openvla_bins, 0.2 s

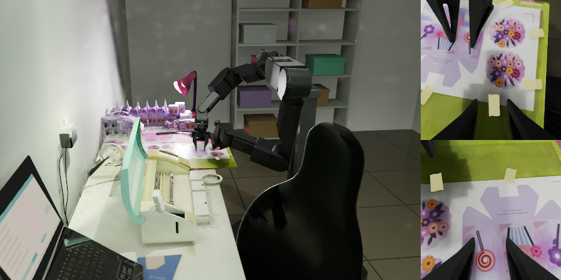R -54 47 2160, -3 89 -45, -100 -5 -4, 38. L 34 40 2056, -21 55 81, 96 -4 28, 35. Camera 805, 0 -94 -34

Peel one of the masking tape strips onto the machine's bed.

128 128 128 128 128 128 97 128 133 131 127 127 126 92
